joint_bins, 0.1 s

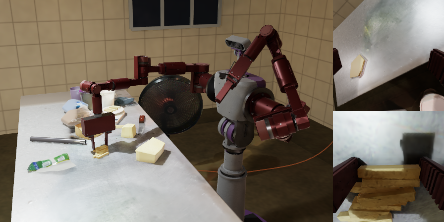R joints 3 87 8 -29 85 96 106, 680 -198 14, 0 1 -100, -98 -18 0, 62. L joints -35 51 -42 -111 -101 128 -35, 362 380 394, 65 1 -76, -48 -77 -42, 92. Base. Camera 1046 1410 789, -39 -85 -34, -91 42 0

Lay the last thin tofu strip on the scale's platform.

130 128 128 129 128 130 128 164 128 128 128 128 128 128 128 255 128 128 128
